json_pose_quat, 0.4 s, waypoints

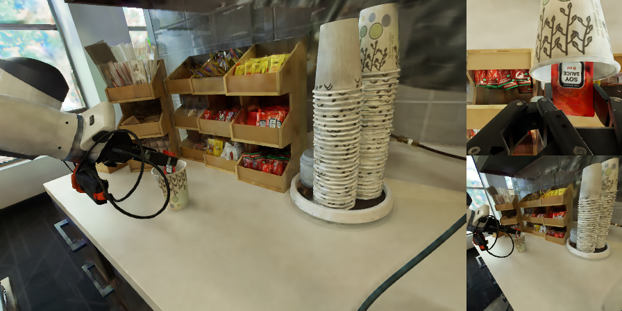R 473 -21 129, 84 -1 -55, 2 100 1, 44. Camera 202 -516 338, 66 64 -38, 66 -74 -12
{"arm": {"position": [0.473, -0.021, 0.129], "rotation": [0.475, 0.010, 0.880, 0.002], "gripper": 0.044}}

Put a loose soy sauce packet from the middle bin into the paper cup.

{"arm": {"position": [0.474, -0.021, 0.123], "rotation": [0.481, 0.001, 0.877, 0.002], "gripper": 0.059}}
